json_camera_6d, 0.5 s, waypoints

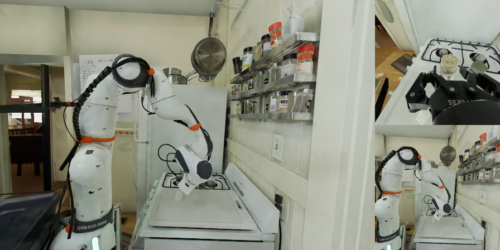R -10 322 844, -22 43 87, 97 3 23, 69. Camera 510, 5 -100 -7
{"arm": {"position": [-0.010, 0.322, 0.844], "rotation": [-0.078, -0.902, 0.425, 0.972, 0.026, 0.235], "gripper": 0.069}}

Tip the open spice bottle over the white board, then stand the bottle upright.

{"arm": {"position": [-0.011, 0.319, 0.844], "rotation": [-0.078, -0.903, 0.423, 0.972, 0.025, 0.234], "gripper": 0.069}}
